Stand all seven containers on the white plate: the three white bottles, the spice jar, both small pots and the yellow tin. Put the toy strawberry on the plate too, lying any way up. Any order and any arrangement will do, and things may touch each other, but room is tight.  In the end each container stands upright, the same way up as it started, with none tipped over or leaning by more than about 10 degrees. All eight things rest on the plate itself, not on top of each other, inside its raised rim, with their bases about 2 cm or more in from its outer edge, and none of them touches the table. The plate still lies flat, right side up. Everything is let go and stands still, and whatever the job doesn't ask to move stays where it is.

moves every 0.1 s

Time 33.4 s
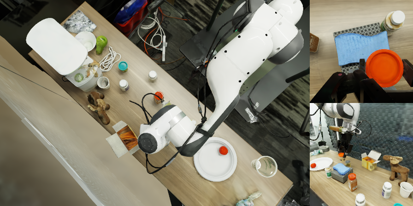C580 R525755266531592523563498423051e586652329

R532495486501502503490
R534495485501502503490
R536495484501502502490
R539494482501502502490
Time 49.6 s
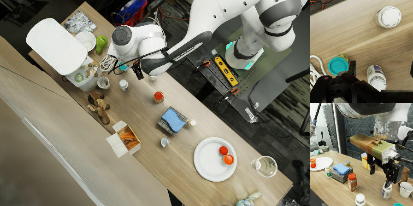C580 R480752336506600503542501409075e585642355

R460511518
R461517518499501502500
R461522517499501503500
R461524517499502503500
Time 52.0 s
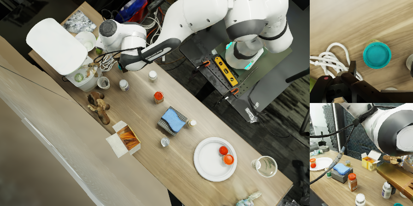C580 R460770349500600500539500408075e568654351

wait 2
R502498500
R503498500
R503498500
R503498500
R503498500
R503498500
R503498500
R503498500
R503498500
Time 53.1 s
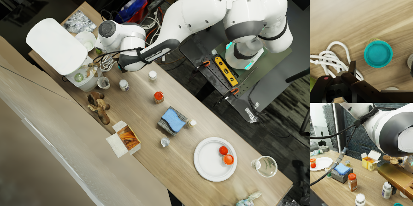C580 R460770349500600501539500408075e568654351

R503498500
R502498500
R502499500
hold
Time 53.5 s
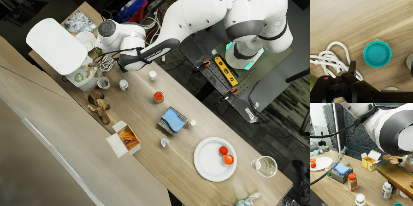C580 R460770349501600500539500408075e568654351

hold
R502501501
R502501501
hold
hold
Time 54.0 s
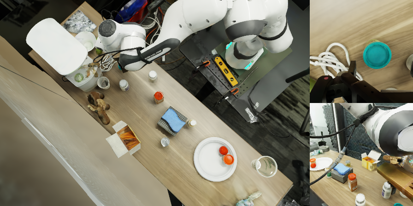C580 R460770349501600500539500408075e568654351

hold
R499506500
R499512500
R498519500
R496524499
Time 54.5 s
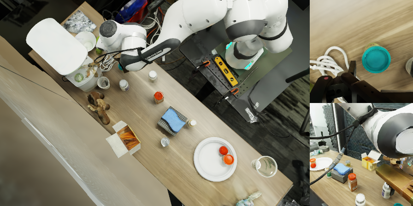C580 R462772349502600500539499408075e568654351

R493526499
R491524500
R491522500
R490519500
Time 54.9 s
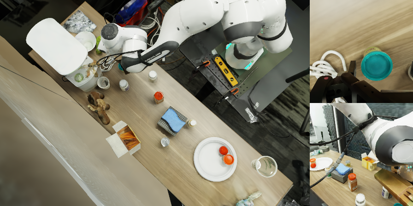C580 R463777349503600500539499408075e567655350

R490518500
R490517500
R490515500
R490515500
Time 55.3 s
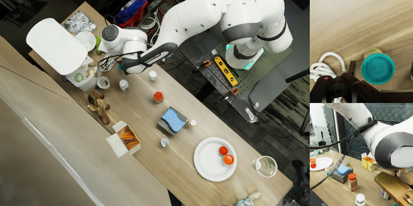C580 R462779349503600500539499408075e566657350

R491515500
R491513500
R491512500
R490510500
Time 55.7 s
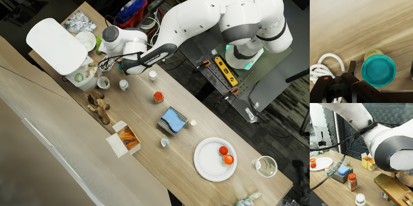C580 R462781349503600500539499408075e565657350

R490509500
R490508500
R490508500
R492508500
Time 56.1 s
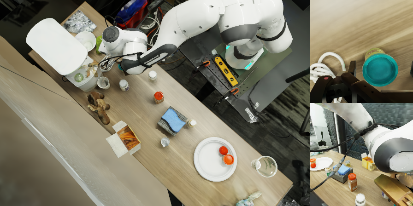C580 R462782349501600500539500408075e565658349

R494506500
R495503499
R496500499
R497498499
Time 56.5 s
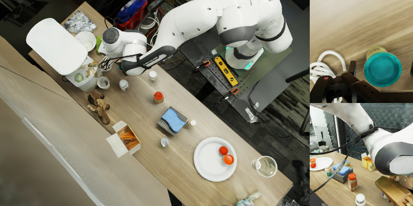C580 R460783349500600501539500408075e563659349

R499498500
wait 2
R502500500
R502500500
R502500499
R502499500
R502499500
R502499500
R502499500
R502499500
hold
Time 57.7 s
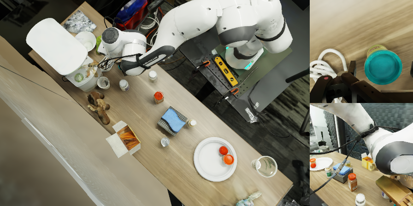C580 R460783349500600500539500408075e563659349

hold
hold
hold
R500499500500501500460
R500499500500501501460
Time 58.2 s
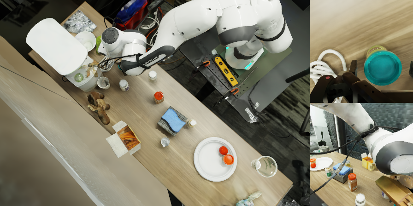C580 R460783349501600500539500408072e563659349

R500499500500501501460
R500499500500501501460
R500499500500501501460
R501499500500501500460
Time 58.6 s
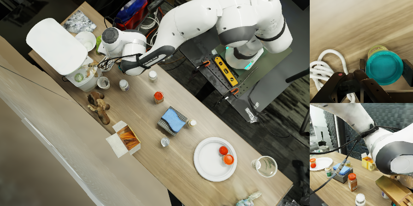C580 R460783349501600500539500408051e563659349

R501499500500501500460
R501499500500501500460
hold
hold
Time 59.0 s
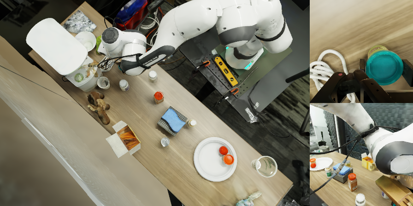C580 R460783349501600500538500408051e563659349

hold
hold
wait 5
R500488500
R500475500
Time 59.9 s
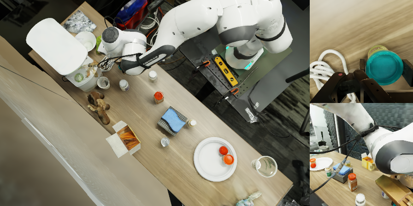C580 R460782349500600500538500407051e564658349

R501453499
R503435498
R512427491
R520427485
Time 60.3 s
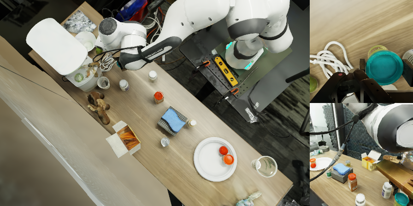C580 R460768347500600498537498407051e569653351

R529446478
R536466474
R540482473
R530493483503499500490
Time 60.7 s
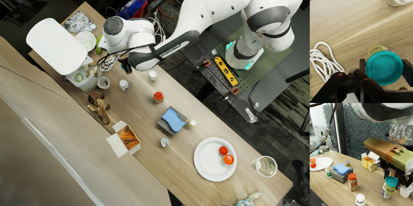C580 R469753338500600497537498407051e580645354

R529497484503499500490
R529498483503499501490
R531497478503499502490
R523497482502499502490
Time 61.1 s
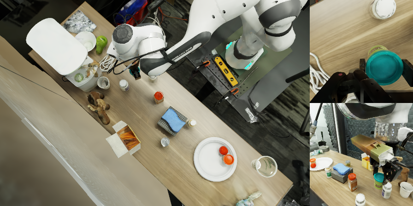C580 R480752331503600498538497407051e587641355

R524496479502499503490
R524496478502499503490
R528496474502499503490
R521496480502499504490
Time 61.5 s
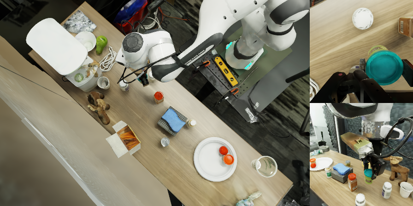C580 R489752323503600498538497407051e592639357

R522496479502499504490
R523496478502500504490
R527496474502500504490
R520496480502499504490
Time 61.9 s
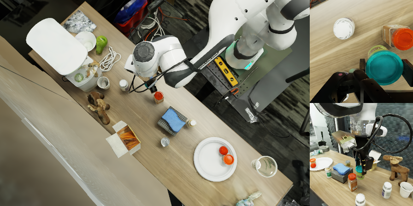C580 R498751315503600499537498407051e597637358

R521496478501499504490
R522495477501499504490
R525495474501499504490
R518496480502499504490
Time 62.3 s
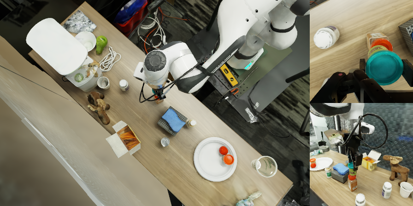C580 R507751307503600499538498407050e601636360

R519496478502499504490
R521496477501500504490
R524496473501500504490
R517496479501499504490
